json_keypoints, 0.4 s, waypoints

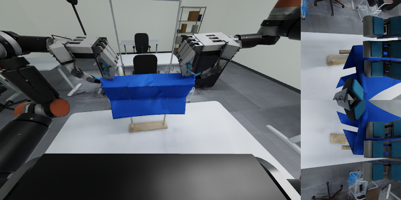R 477 -189 516, 11 6 -99, -48 -87 -10, 8, tips -97 -70 133, -87 -93 123, -58 -101 111, -31 -114 104. L 449 198 515, 12 -5 -99, 56 -82 11, 10, tips -98 72 131, -86 95 121, -57 104 114, -29 113 100. Base. Head 0 43. Camera 122 -2 707, 72 0 -70, 0 -100 0
{"right": {"points": [463.0, -195.8, 635.3, 483.3, -176.9, 517.7, 470.0, -201.2, 514.9], "thumb": [-97.1, -70.4, 132.5], "index": [-87.4, -93.4, 123.0], "middle": [-57.7, -101.3, 111.3], "ring": [-31.4, -114.2, 104.1]}, "left": {"points": [434.2, 203.6, 633.7, 457.4, 185.7, 516.4, 440.9, 210.0, 513.2], "thumb": [-98.2, 72.2, 131.3], "index": [-86.3, 94.6, 121.4], "middle": [-57.5, 104.2, 113.7], "ring": [-29.2, 113.4, 100.4]}, "base": [0.0, 0.0, 0.000], "head": [0.000, 0.751]}

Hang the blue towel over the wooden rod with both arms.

{"right": {"points": [493.9, -191.7, 629.4, 516.6, -172.6, 512.4, 503.7, -195.8, 509.2], "thumb": [-97.4, -70.6, 132.3], "index": [-87.8, -94.0, 123.5], "middle": [-58.0, -101.9, 111.9]}, "left": {"points": [467.3, 207.9, 627.7, 493.0, 191.1, 510.8, 476.9, 215.0, 507.4], "thumb": [-98.2, 72.3, 131.1], "index": [-86.8, 95.4, 122.0], "middle": [-57.6, 104.4, 113.9], "ring": [-29.0, 113.0, 99.8]}, "base": [0.0, -0.2, 0.000]}
